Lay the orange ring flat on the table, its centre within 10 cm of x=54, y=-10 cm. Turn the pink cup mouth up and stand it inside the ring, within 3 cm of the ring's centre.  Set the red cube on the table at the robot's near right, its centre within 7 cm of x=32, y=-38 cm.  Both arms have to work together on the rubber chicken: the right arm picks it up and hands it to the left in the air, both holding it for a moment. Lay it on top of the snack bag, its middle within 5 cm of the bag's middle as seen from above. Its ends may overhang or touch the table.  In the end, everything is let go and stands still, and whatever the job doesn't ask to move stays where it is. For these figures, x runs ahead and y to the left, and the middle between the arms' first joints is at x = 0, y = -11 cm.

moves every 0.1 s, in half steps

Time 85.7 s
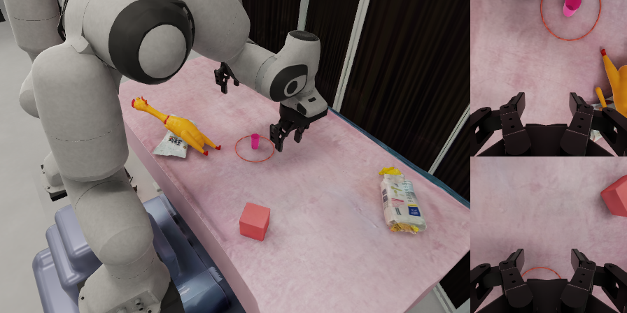C545 R538671430500600500417500444062e461550360 L494672508500600500435500424058e402552458

L486494500
L494496498
hold
L502502497
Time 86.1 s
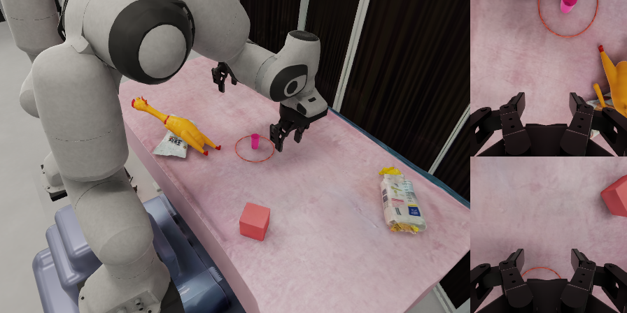C545 R538671430500600500417500444062e461550360 L492671508500600500435500424058e400551458

L504504498
L503504499
L503502502
L503502502
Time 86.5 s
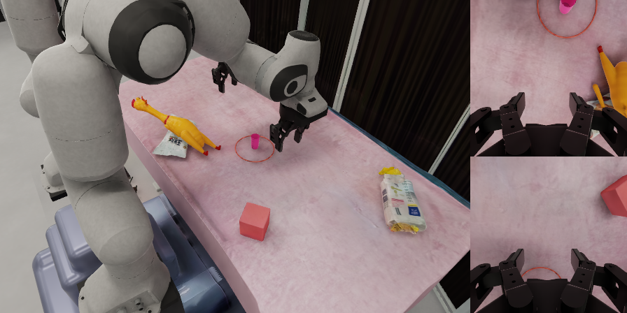C545 R538671430500600500417500444062e461550360 L492671508500600500435500424058e400551458

L503502502
L503502502
L503502502
L503502502
L503502502
L503502502
L503502502
L503502502
L503502502
L503502502
L504500501
L504500501
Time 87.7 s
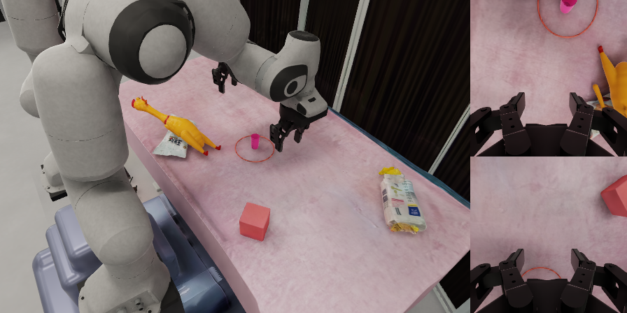C545 R538671430500600500417500444062e461550360 L492672508500600500435500424058e401551458

hold
hold
hold
hold
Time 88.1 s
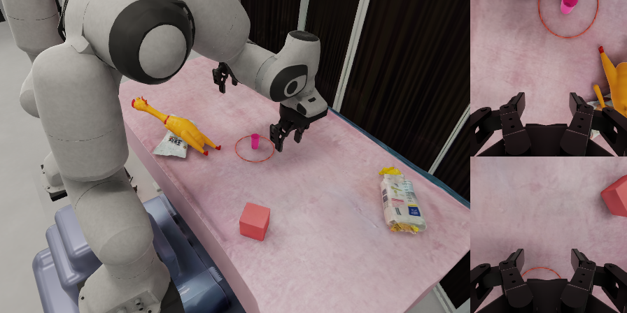C545 R538671430500600500417500444062e461550360 L492672508500600500435500424058e401552458

hold
hold
hold
hold
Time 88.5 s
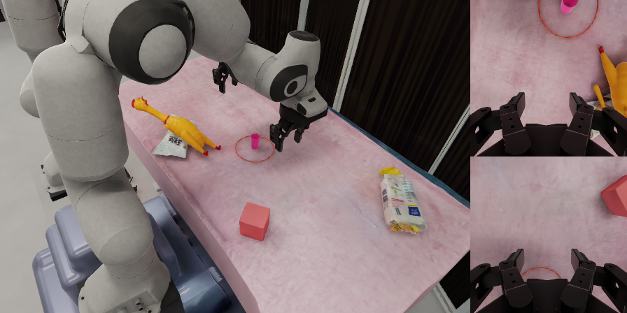C545 R538671430500600500417500444062e461550360 L492672508500600500435500424058e401552458

hold
hold
hold
hold
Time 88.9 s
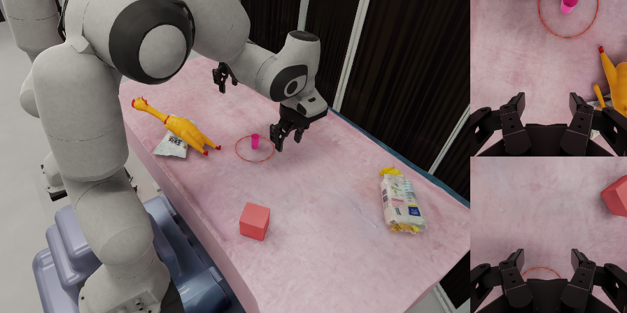C545 R538671430500600500417500444062e461550360 L492672508500600500435500424058e401552458

done
